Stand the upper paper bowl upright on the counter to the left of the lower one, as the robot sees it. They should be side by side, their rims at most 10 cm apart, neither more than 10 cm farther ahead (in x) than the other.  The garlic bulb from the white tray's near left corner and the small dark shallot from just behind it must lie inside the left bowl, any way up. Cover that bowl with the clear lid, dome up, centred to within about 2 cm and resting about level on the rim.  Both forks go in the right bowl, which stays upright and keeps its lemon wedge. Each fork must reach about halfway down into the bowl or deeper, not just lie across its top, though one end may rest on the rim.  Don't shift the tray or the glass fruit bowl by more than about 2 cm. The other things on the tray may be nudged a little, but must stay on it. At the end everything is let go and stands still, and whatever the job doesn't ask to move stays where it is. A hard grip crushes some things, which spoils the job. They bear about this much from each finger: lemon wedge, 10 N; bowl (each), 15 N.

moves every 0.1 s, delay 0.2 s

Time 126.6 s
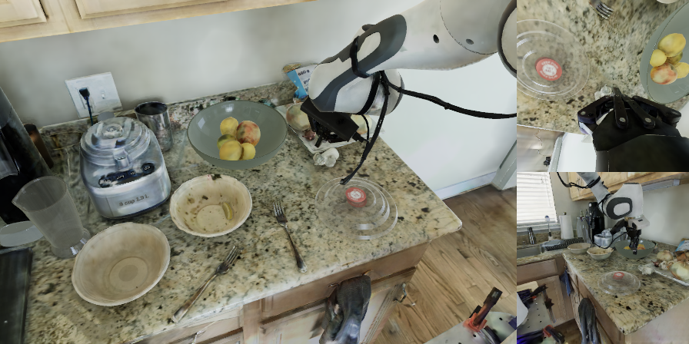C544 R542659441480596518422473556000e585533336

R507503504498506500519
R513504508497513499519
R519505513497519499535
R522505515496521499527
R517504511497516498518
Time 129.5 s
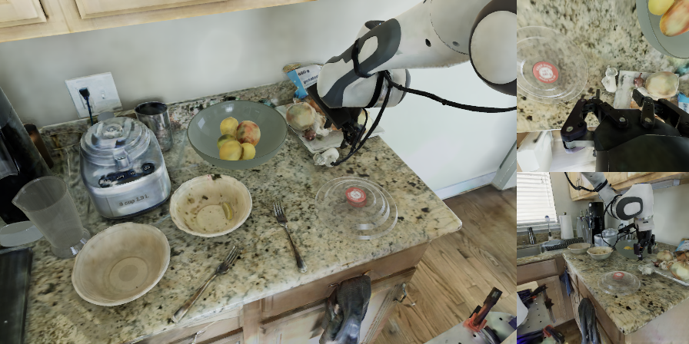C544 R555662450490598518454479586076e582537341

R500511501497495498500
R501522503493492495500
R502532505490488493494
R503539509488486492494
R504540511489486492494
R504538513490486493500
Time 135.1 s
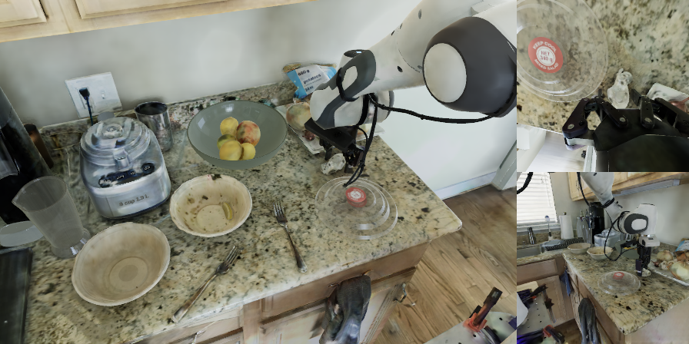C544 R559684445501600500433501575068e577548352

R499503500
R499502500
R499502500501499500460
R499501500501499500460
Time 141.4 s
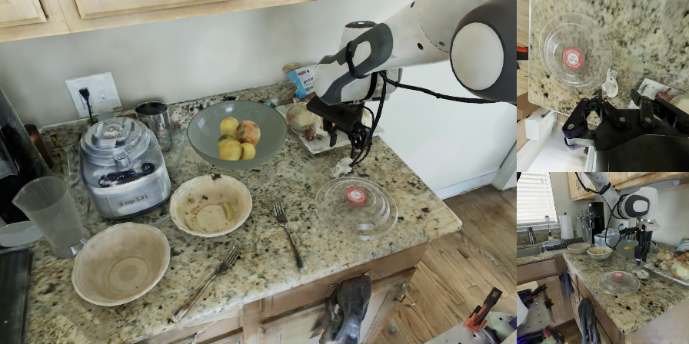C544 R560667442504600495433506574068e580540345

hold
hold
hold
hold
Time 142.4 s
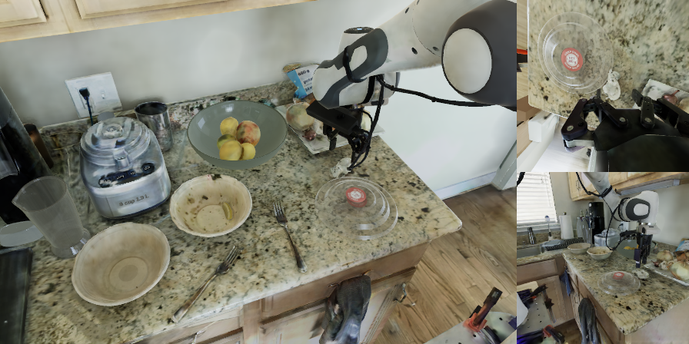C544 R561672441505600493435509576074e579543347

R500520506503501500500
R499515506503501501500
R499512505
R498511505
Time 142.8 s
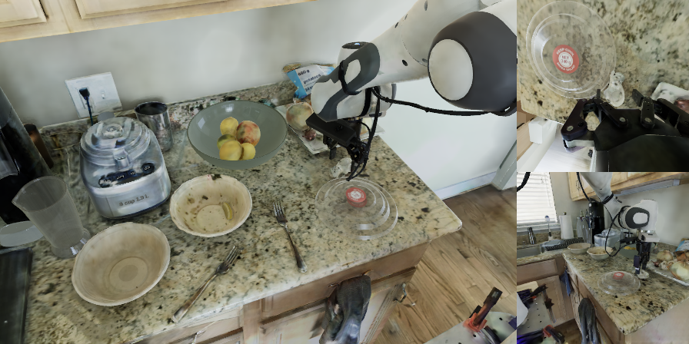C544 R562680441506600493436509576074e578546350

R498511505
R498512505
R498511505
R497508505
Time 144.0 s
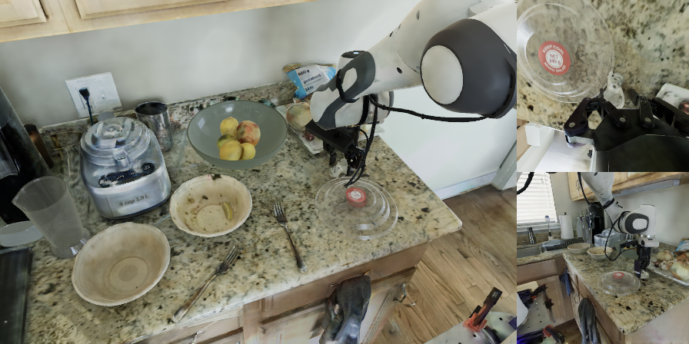C544 R562685442505600495437507577058e577549352

R500501499500500500460
R500500499500500500460
R500500499500500500460
hold
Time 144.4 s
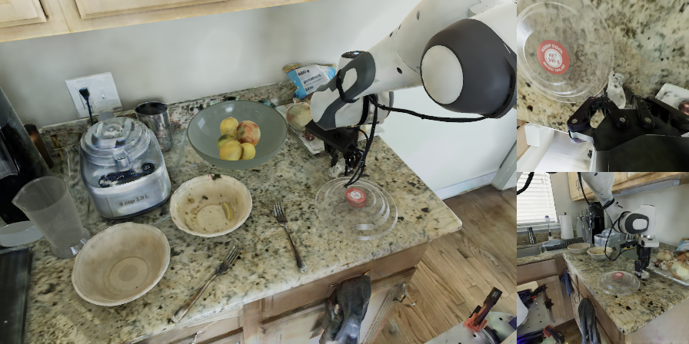C544 R562685442505600495437507577047e577549352

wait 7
R500495500
R500489501
R499484502
R499478502
R499479502
R500482500
R501487498
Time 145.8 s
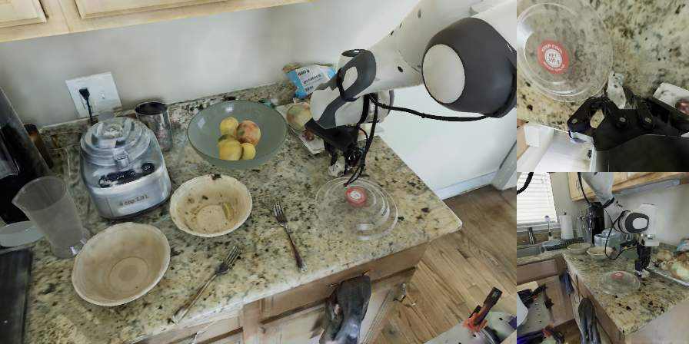C544 R561683443504600496437506577047e577548352

R502490497
R502491496
R502491496
R502492497
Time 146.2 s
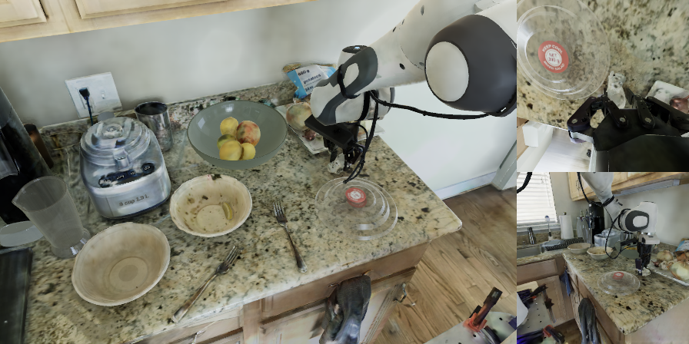C544 R561682444504600497437505577047e578547351

R503493499
R503496500
R503498501
R502501501
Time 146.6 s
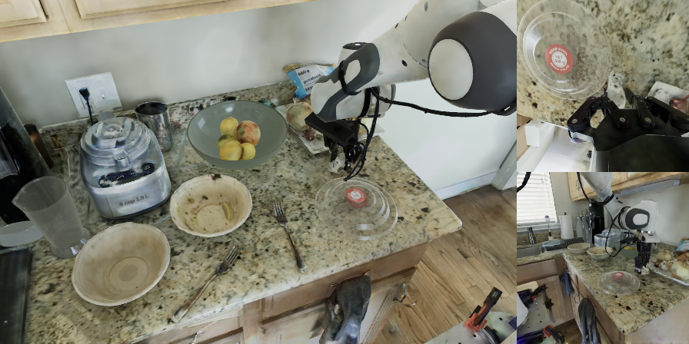C544 R561680443504600495437506577047e578546350

R500502501
R500502501
R499502501
R499502501
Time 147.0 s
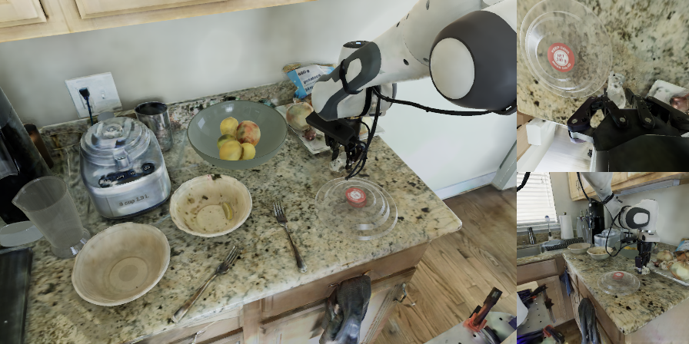C544 R561679443504600495437507577047e578546350

R499502501
R500502501
R500502501
R501502501
R500502501
R500501501
hold
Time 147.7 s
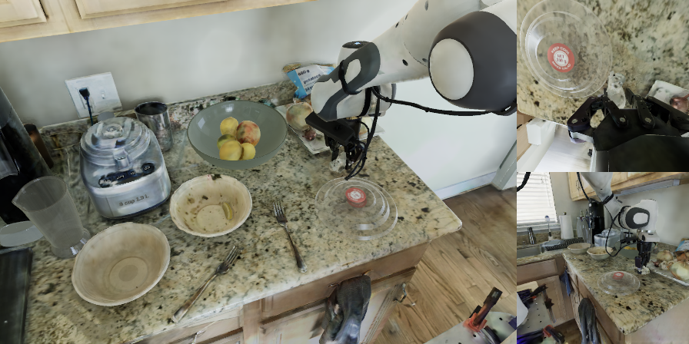C544 R561679443505600495437507577047e578546350

hold
hold
R500500501500500500460
R500500501500500500462
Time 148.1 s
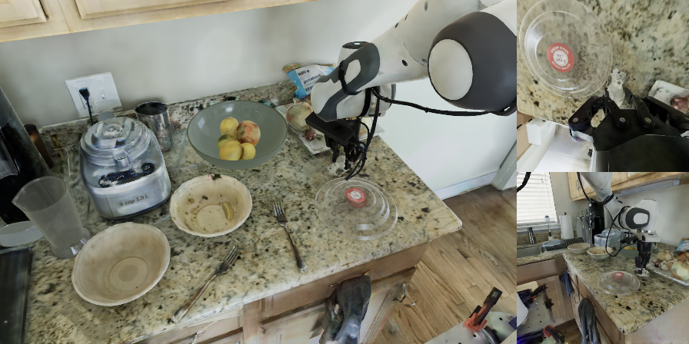C544 R561679443505600495437507577040e578546350

R500500501500500500462
R500500500500500500462
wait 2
R500501500
hold
R500501500500500500514
R500501500
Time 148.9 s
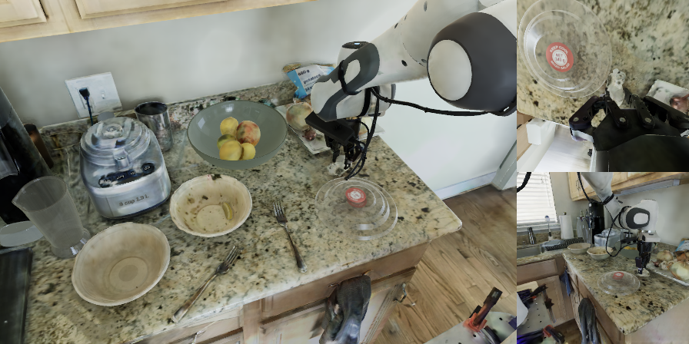C544 R561680443505600495437507577039e578546350

R498502500500500500517
R495502500500500500512
R492504501502499501512
R490506501504499503508
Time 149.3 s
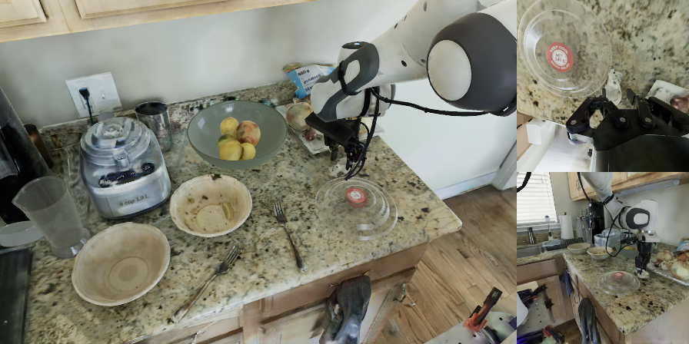C544 R561680443505600495437507577054e578547350

R489507502505499504506
R491506501504500504500
R490507500507500507500
R489508500510499509500
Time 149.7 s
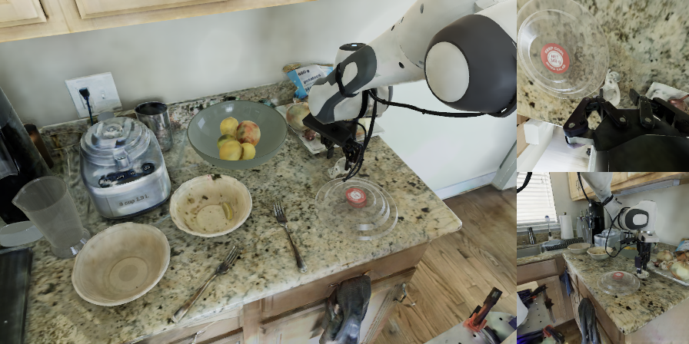C544 R559680444505600497436505577064e577547350

R489509499512498511500
R492507496510498510500
R496502494507498508500
R499497494504498506500
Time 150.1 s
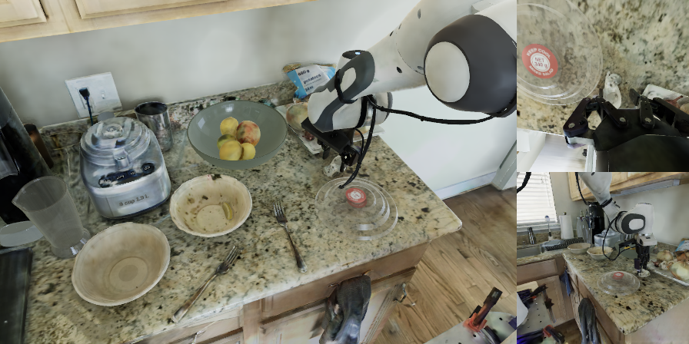C544 R556683446499600505436495577064e577547350

R499494494503499505500
R499493494502499504500
R499493493502499504500
R499494493501499503500
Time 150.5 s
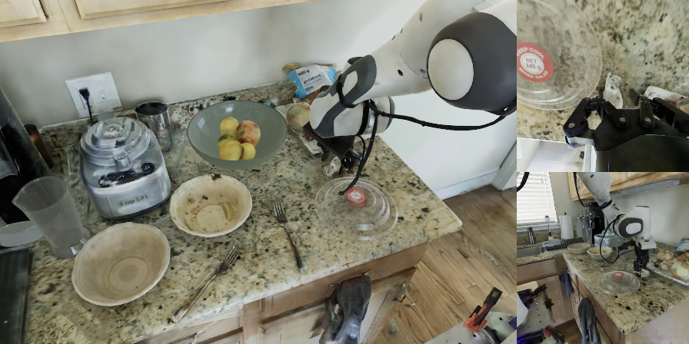C544 R556685446496600508436491576064e578547351

R500496495
R500498497
hold
hold
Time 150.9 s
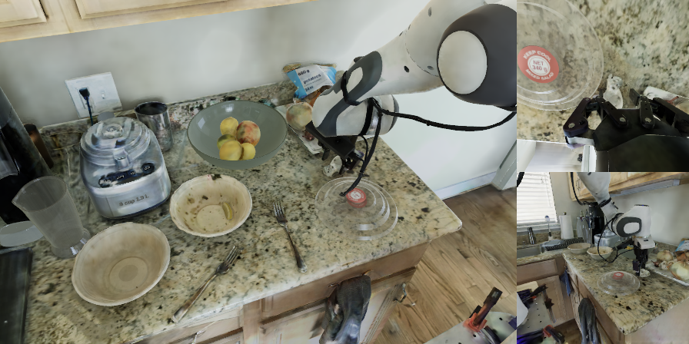C544 R556683444493599509436488576064e580545350

R500502502
R500502502
R500502502
R500502502
R500502502
R500502502
R500502502
R500502502
R500502502
R500502502
R500501503
R500501503
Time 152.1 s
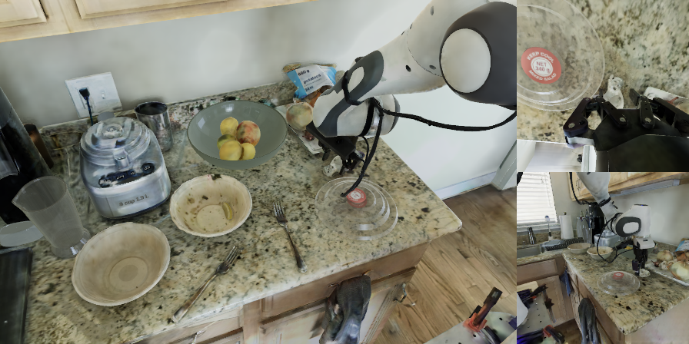C544 R556683443492599509435488575064e580544349

R500500503
hold
hold
hold
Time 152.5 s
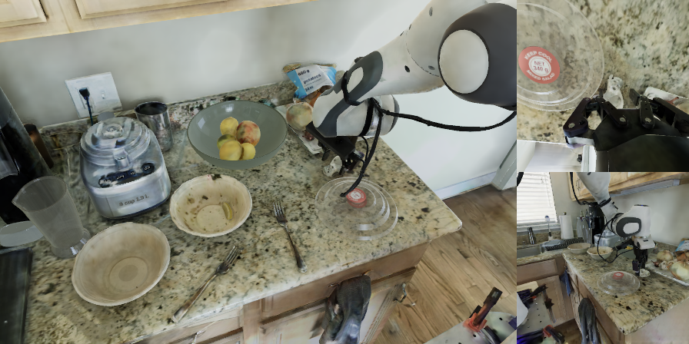C544 R556683444492599509435488575064e580545350

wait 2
R499500496
R497500493
R496500492
R494501492500500500492
R491502492500500500492
R492505493500500500490
R493507495
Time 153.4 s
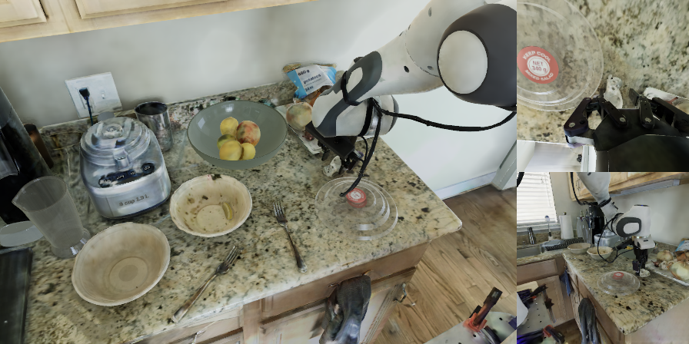C544 R555683444492599509435488575059e580545350

R495507496
R496505497
R495502497
R495500497
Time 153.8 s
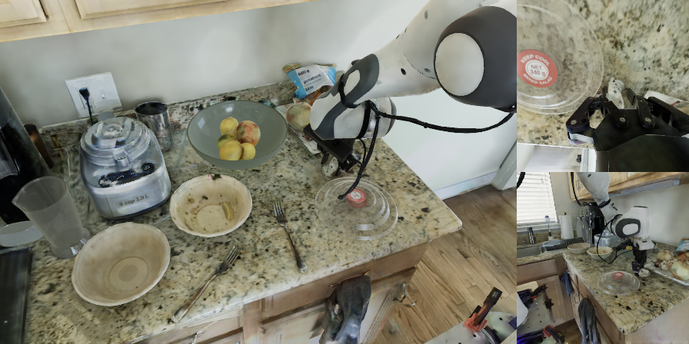C544 R554685443493599509435488575052e579546350

R495499498
R496500497500501500460
R497500497500501500460
R499500498500501500460
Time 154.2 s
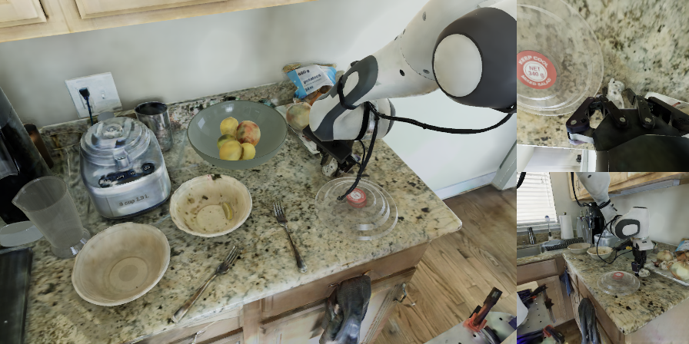C544 R554685443493599509435488575051e579546350

R500500498500500500460
R501500498500500500460
R501500498500500500460
R501500498
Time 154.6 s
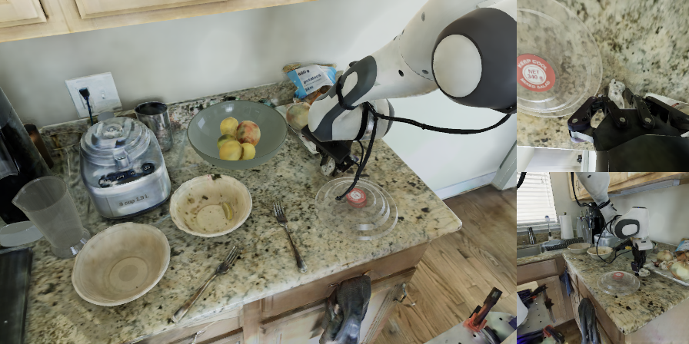C544 R553685443492599510435488575045e578546350

R501500498
R501500498
R501500498
R501500498
R501499498
R501499498
R501499498
R501499498
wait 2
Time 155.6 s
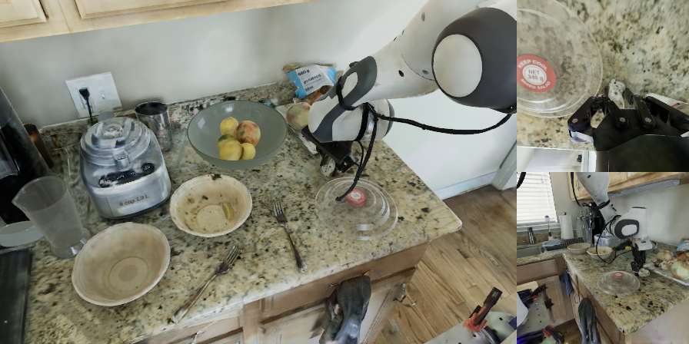C544 R553685443492599510435488575045e578546350

hold
hold
hold
hold
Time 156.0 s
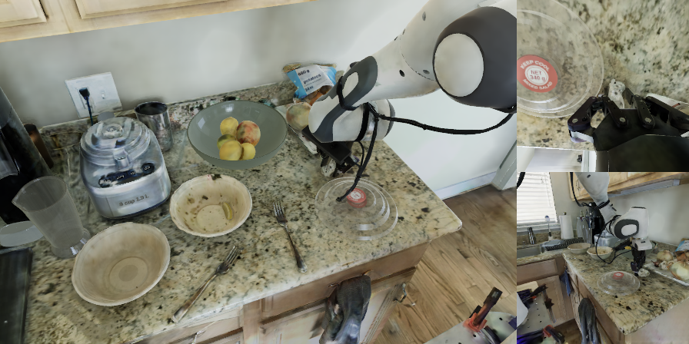C544 R553685442492599510436488575045e579545350

R500496501
R500493501
R500489501
R500486501
R500487501
R500490500
R501493500
R501495500
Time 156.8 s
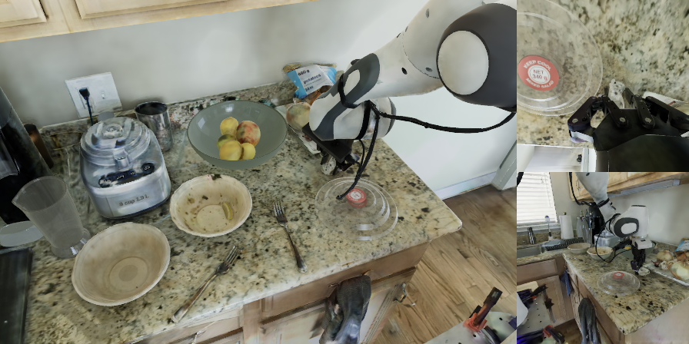C544 R553683443492599510436487575045e579544349

R501497500
R501498501
R502499502
R502499502
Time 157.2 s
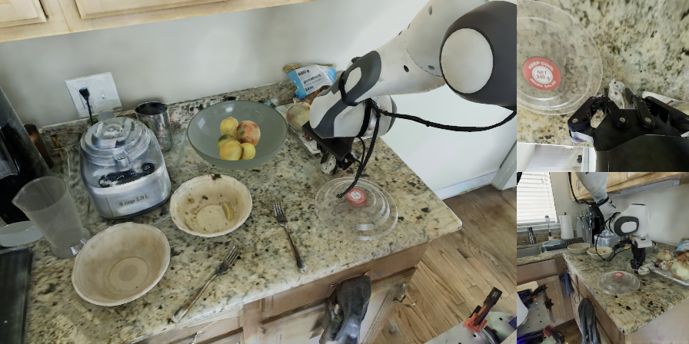C544 R553682442492599510436487576045e579544348

R501500502
R499500502
R498500502
R498500502
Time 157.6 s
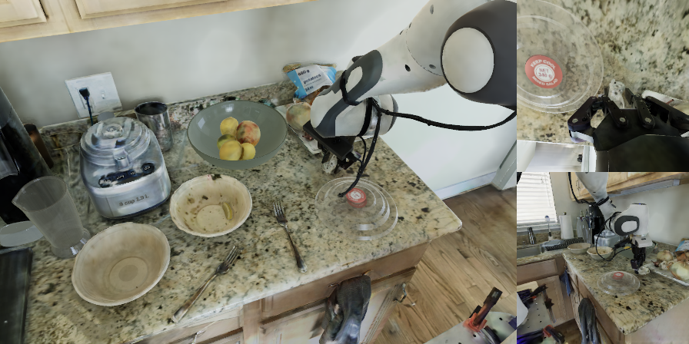C544 R554682442492599509436488576045e579543348

R499500502
R499501501
hold
hold
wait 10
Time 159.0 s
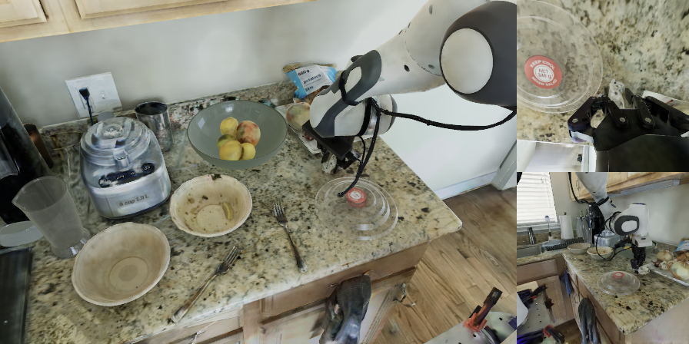C544 R553682442492599509435488575045e579543348

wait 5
R501488499
R502476497
R504462488
R506450477
R507442464
R508440452
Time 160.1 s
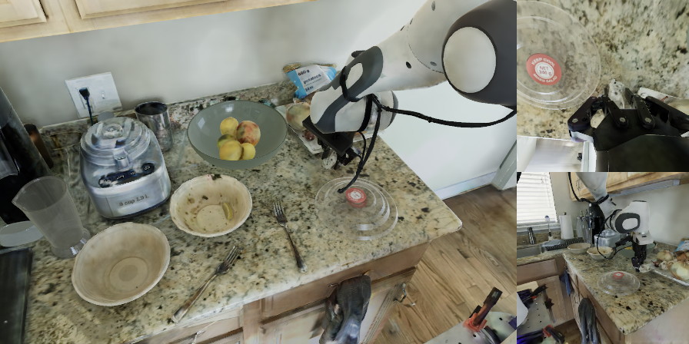C544 R553677443493599510436488575044e580541346

R496451447499499500490
R484463446499498501490
R475474449499497501490
R468485454499497500490
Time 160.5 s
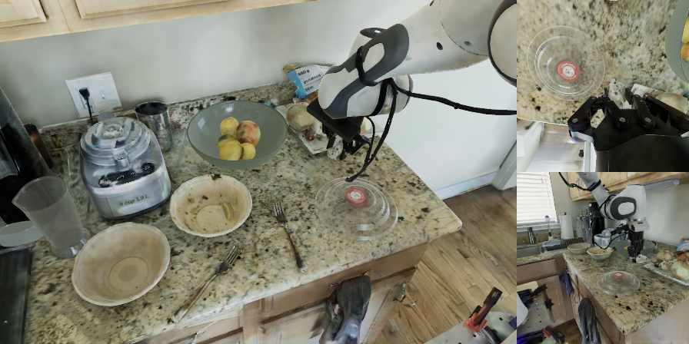C544 R554663436493599510435488575044e584533336

R465492459499496500490
R462495463499496500490
R472497471
R472496472
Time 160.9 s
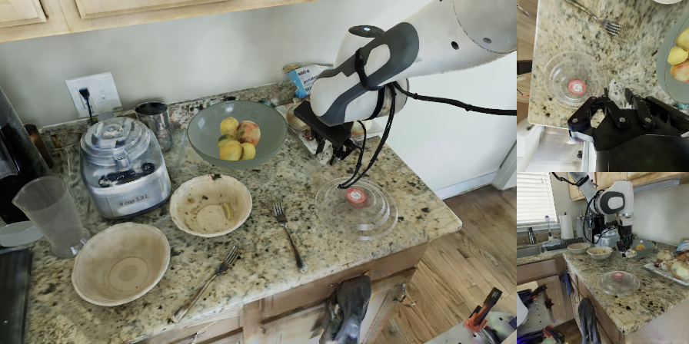C544 R543659425492599509433488574044e585528328

R470496472500497500490
R465495470501497500490
R471495474501497501490
R470495473501497501490
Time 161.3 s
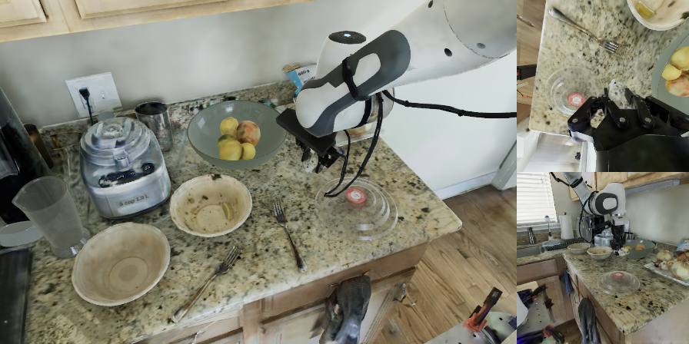C544 R534659418493599508432489572044e583528326

R469495474501497501490
R465495472501497501490
R471495476501497501490
R469495476501497501490
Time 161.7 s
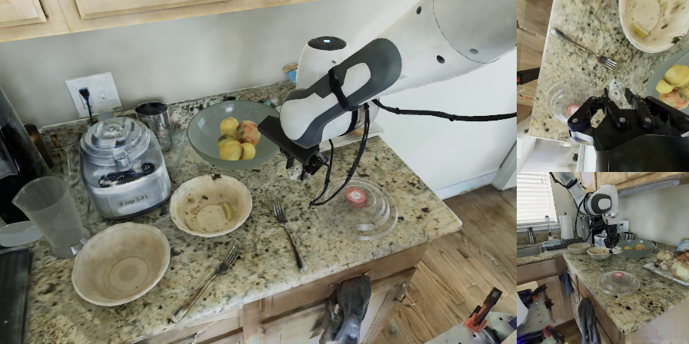C544 R523659412492599508430489570044e581528324

R467495477501497501490
R462495476501497501490
R469495481501497501490
R467496481501497500490
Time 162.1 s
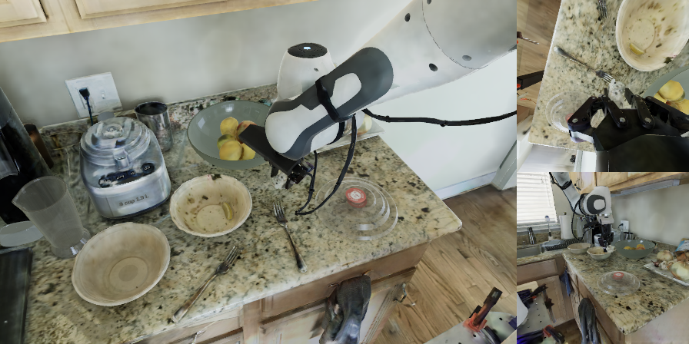C544 R514659404492599507428489569044e579528323

R465497481501497500490
R460499479501497500490
R467500482
R466501482500497500490
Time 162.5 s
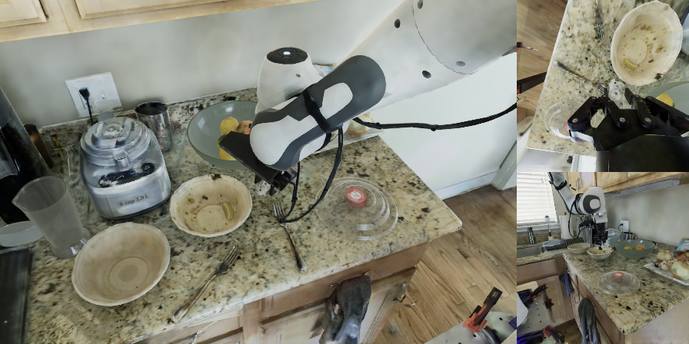C544 R504658398491599508426488567044e577528321

R465501482500497500490
R460500480500497499490
R467500483500497499490
R465500482500497499490
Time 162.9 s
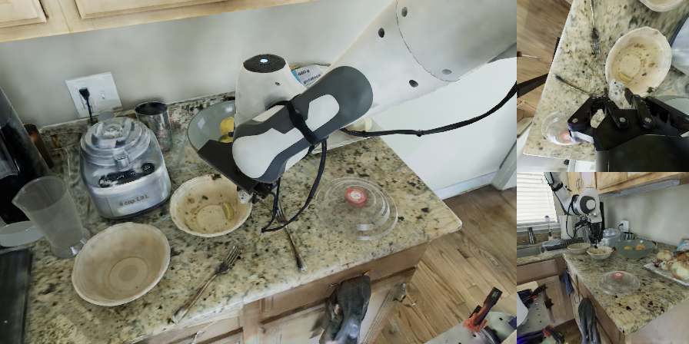C544 R494658392490599508425487565044e573529320

R464501481499497499490
R460501479499497499490
R467501483499497500490
R465501482500497500490
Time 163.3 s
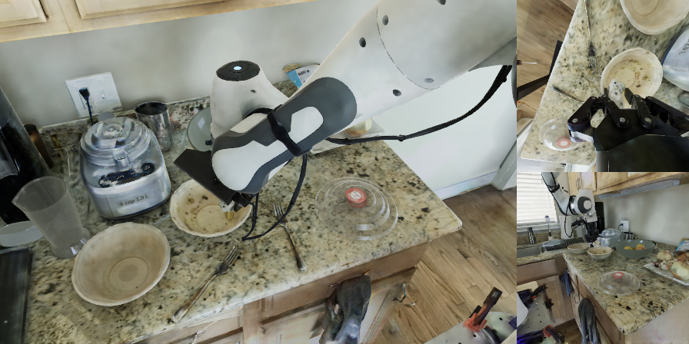C544 R483658386491599508423488563044e570531320

R464501482500497500490
R459500479500497499490
R466500482500497499490
R464500482500497499490
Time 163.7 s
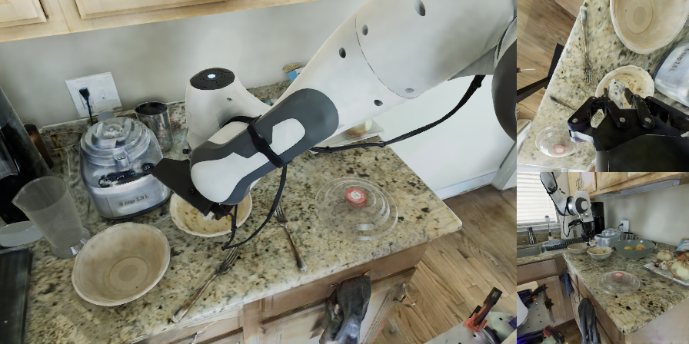C544 R473658380490599508422487561044e565533319

R463501482499497499490
R459501480499497499490
R465501484
R463501483500497500490
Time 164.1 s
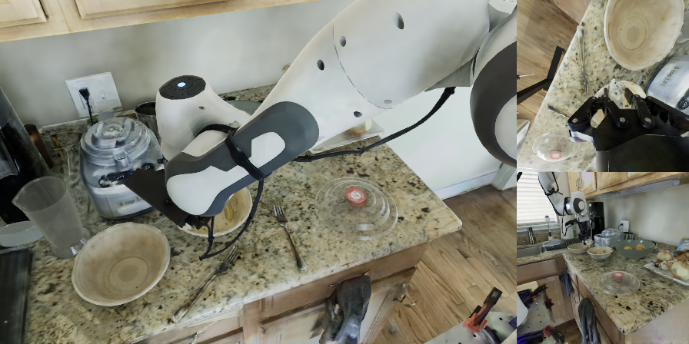C544 R463658374490599508420488559044e561536319

R462501482500497500490
R458500479500497500490
R465500483
R463501482499497499490
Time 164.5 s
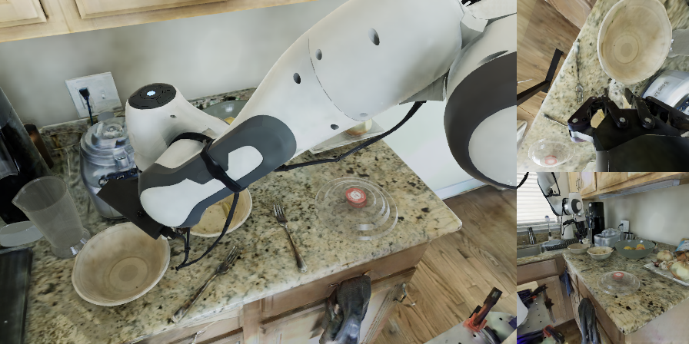C544 R453658368490599508419487557044e556539318

R461501482499497499490
R457501480499496500490
R464501484
R464509484
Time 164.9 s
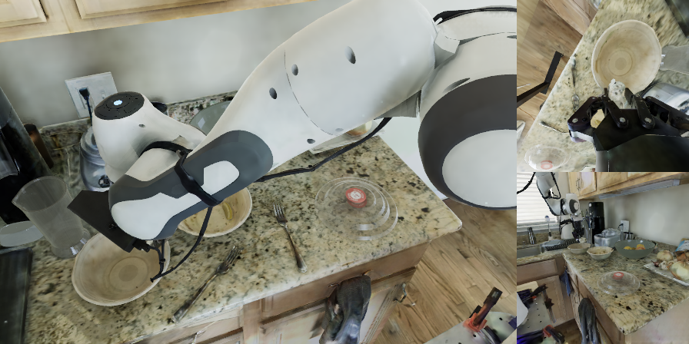C544 R443658362490599507417488555044e550543317

R465516484500497499490
R471516487
R477525490
R483533494
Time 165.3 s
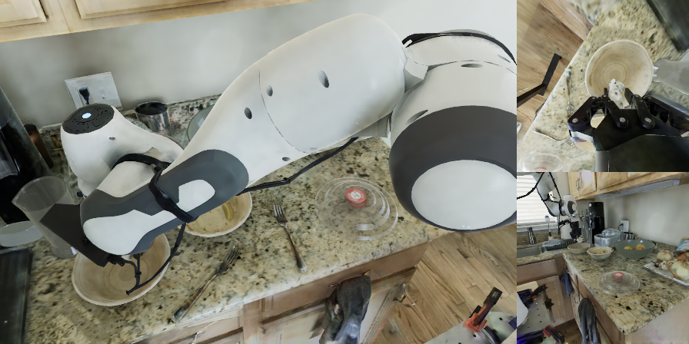C544 R434660356490599507416488553044e545549317

R489537498
R492536501
R491531502
R491520502
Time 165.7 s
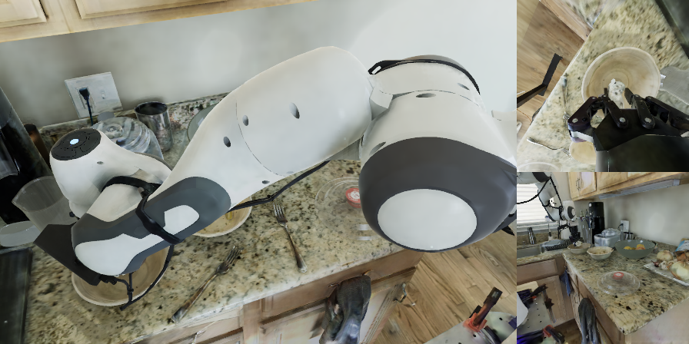C544 R431670353492599507415490552044e540555317

R492514502500500503490
R492511502500500503490
R493510502500500503490
R494510502500500503490
